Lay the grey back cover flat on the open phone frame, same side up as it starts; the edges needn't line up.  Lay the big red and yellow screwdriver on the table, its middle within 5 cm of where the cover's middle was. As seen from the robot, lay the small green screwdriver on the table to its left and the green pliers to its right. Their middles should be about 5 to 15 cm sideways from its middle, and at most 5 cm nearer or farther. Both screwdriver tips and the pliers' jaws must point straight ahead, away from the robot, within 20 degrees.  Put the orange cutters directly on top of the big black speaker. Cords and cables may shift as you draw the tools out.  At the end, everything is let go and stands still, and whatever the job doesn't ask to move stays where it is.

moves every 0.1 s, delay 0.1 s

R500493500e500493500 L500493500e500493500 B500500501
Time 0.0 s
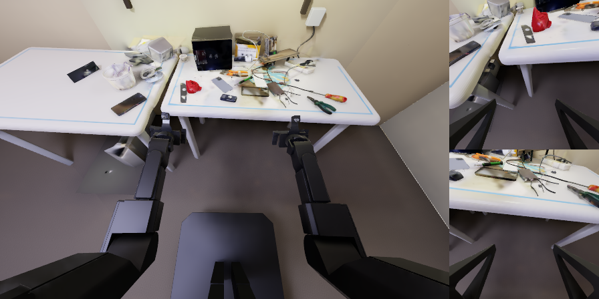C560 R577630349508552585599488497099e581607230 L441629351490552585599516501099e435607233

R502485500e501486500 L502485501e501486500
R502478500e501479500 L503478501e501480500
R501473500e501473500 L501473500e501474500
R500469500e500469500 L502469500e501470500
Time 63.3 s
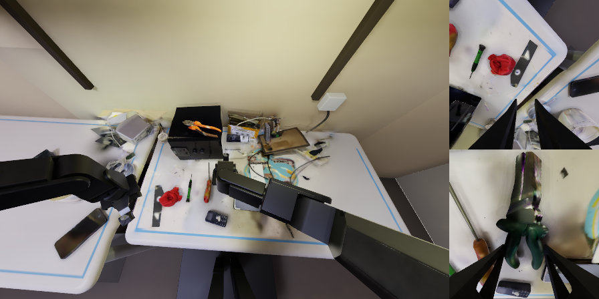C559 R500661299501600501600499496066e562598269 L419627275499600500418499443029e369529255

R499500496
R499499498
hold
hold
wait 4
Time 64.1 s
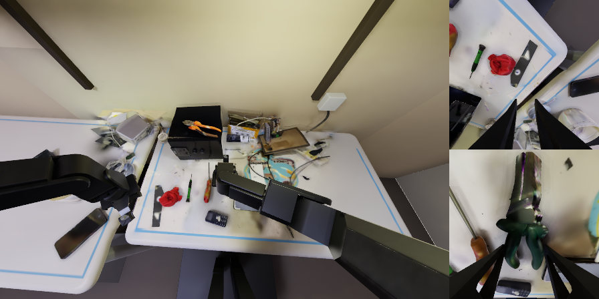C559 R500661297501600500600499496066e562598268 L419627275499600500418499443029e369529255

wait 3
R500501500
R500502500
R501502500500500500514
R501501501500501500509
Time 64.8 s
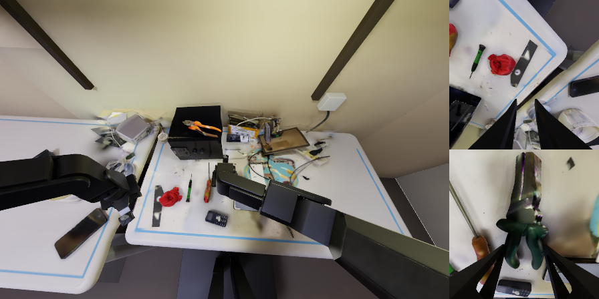C559 R499661297500600500600500497067e562598268 L419627275499600500418499443029e369529255

R502501501500501500507
hold
hold
hold
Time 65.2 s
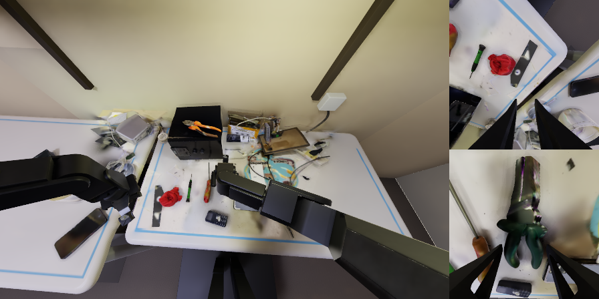C559 R499661297500600500600500496075e562598267 L419627275499600500418499443029e369529255

R501500500500500499506
R501499500500500499506
R501487501500500499505
R501474501
R505457504504497501500
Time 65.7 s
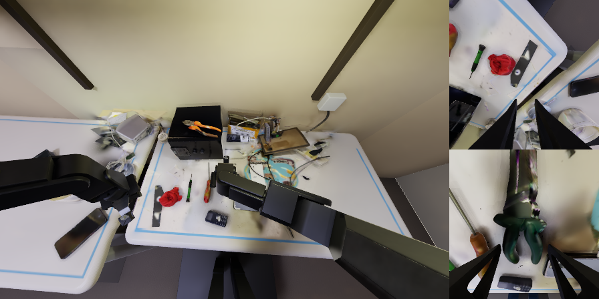C559 R499658294500600495600500494081e564597270 L419627275499600500418499443029e369529255

R515446509505497501500
R538453503507494500500e546469534
R552463496509490500500e560470521
R566472486507489500500
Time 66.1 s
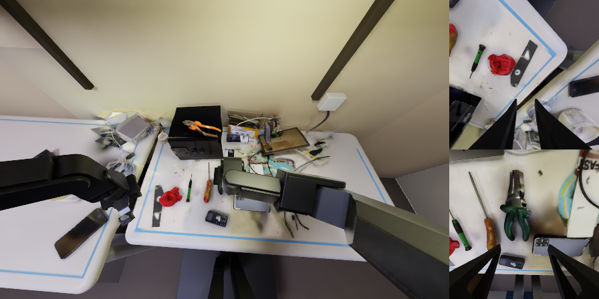C559 R510642294499600502600501500081e577589276 L419627275499600500418499443029e369529255

R568475483507490501500
R566475482507491501500
R565477476505492501500e572471469
R566477478505492501500e572464461
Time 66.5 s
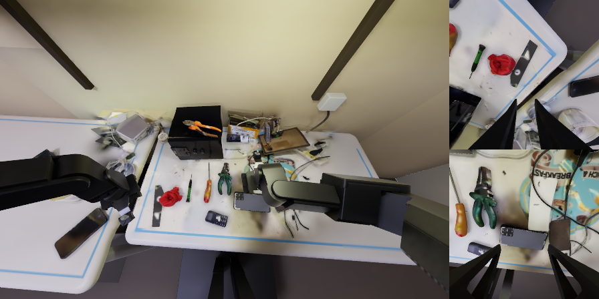C559 R537634288498599512599500513081e605578269 L419627275499600500418499443029e369529255

R567474480505493501500
R563477481504495501500
R556479483504495500500
R542482490504497499500
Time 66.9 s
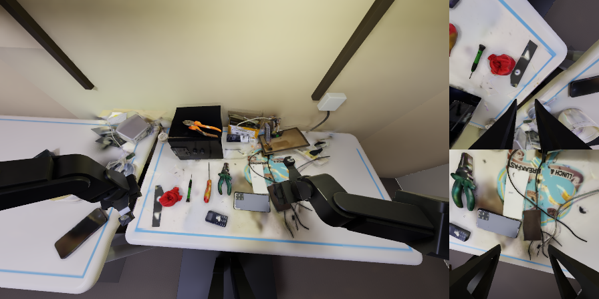C559 R558627281495598517597501523081e627565254 L419627275499600500418499443029e369529255

R531487492502498499500
R514493497
R507496499
R503497501
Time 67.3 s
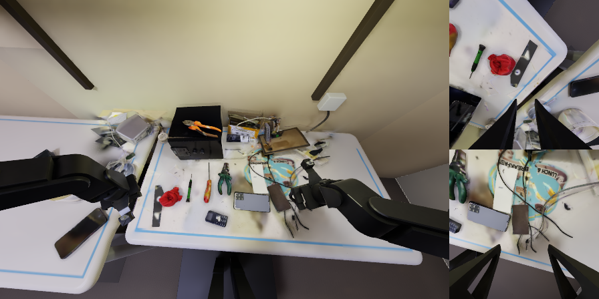C559 R568624278495598520597500525081e636554246 L419627275499600500418499443029e369529255

R502497500
R502497500
R502497500
R503498500
R502499501
R502499500
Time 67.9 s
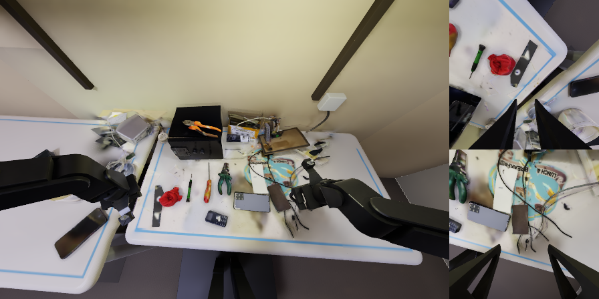C559 R568623278495598520597500525081e636554246 L419627275499600500418499443029e369529255

hold
hold
hold
hold
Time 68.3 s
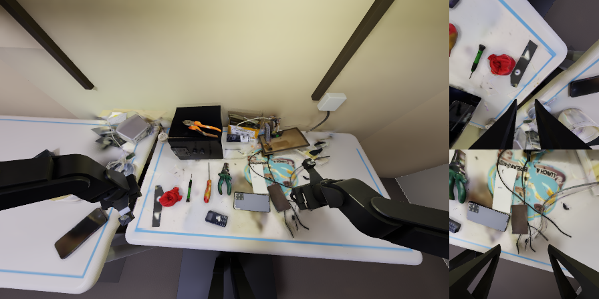C559 R568623278495598520597500525081e636553246 L419627275499600500418499443029e369529255

hold
hold
hold
hold
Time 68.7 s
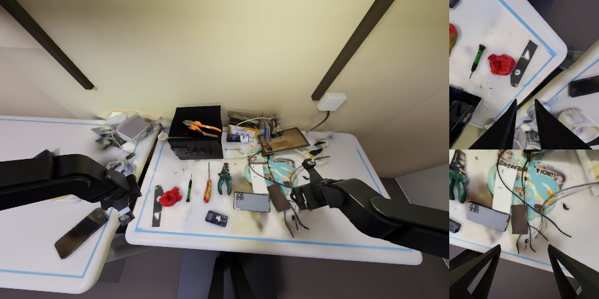C559 R568623278495598520597500525081e636553246 L419627275499600500418499443029e369529255

hold
hold
hold
hold
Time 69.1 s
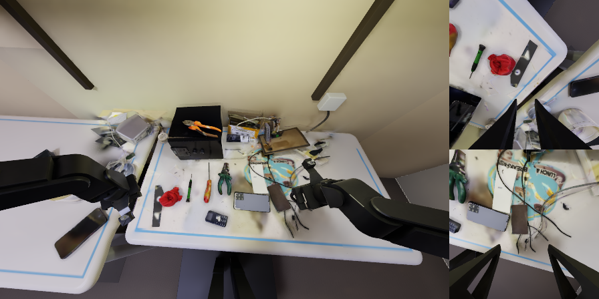C559 R568623278495598520597500525081e636553246 L419627275499600500418499443029e369529255

done
